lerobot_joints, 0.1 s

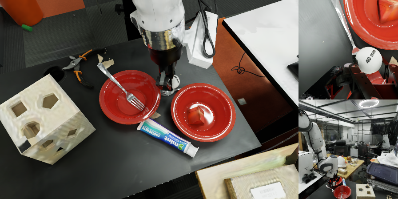R joints 11 52 4 -110 22 168 93, 577 157 75, 5 17 -98, 97 -23 1, 37. Camera 865 109 534, -45 -2 -89, -2 100 -1
{"j1.pos": 10.6, "j2.pos": 52.1, "j3.pos": 3.9, "j4.pos": -110.4, "j5.pos": 21.6, "j6.pos": 167.9, "j7.pos": 93.2, "grip.pos": 42}

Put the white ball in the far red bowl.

{"j1.pos": 10.3, "j2.pos": 49.9, "j3.pos": 3.9, "j4.pos": -113.3, "j5.pos": 21.4, "j6.pos": 167.1, "j7.pos": 92.5, "grip.pos": 43}
